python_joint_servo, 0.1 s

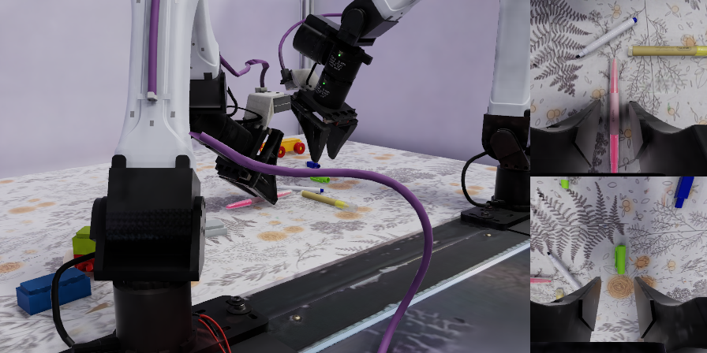R joints 17 90 55 -28 8 13, 327 -217 59, 48 1 -88, 4 -100 1, 42. L joints -40 116 64 3 39 35, 297 -55 19, 0 -82 -58, -100 0 0, 33. Camera -381 498 258, 75 -62 -24, -63 -77 0
right.servo_j([0.299, 1.577, 0.963, -0.487, 0.132, 0.231])
right.gripper.move(0.042)
left.servo_j([-0.692, 2.022, 1.111, 0.060, 0.677, 0.612])
left.gripper.move(0.033)

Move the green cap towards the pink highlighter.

right.servo_j([0.273, 1.646, 0.964, -0.414, 0.112, 0.219])
right.gripper.move(0.032)
left.servo_j([-0.693, 1.918, 1.180, -0.136, 0.667, 0.604])
left.gripper.move(0.034)
